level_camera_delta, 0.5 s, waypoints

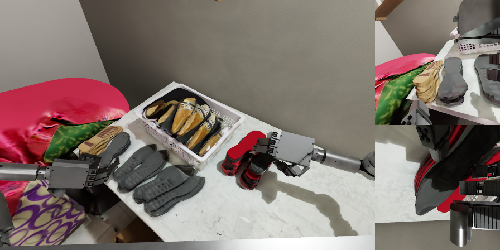R 321 599 398, -3 94 33, 63 27 -73, 42, tips -58 -67 136, -81 -136 145, -39 -120 126, -6 -90 64. L -400 615 382, -35 48 81, 93 9 35, 129, tips -61 47 147, -95 192 126, -73 218 119, -11 105 32. Base. Camera 733, -1 72 69, 100 1 0

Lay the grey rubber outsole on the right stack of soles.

R497523503502506497498t500501500i500500500m500501500r500500500 L500500500500500500501t500500500m500501500r500500500 B500500500
